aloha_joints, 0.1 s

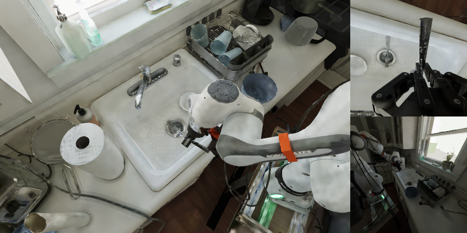R joints 16 -20 0 -151 2 141 16, 428 121 136, 16 6 -99, 3 100 7, 11. Camera 335 373 835, 24 -39 -89, -84 -55 1
[0.271, -0.352, -0.006, -2.634, 0.036, 2.455, 0.286, 0.13]

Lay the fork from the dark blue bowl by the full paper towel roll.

[0.305, -0.230, 0.063, -2.560, 0.026, 2.520, 0.358, 0.00]
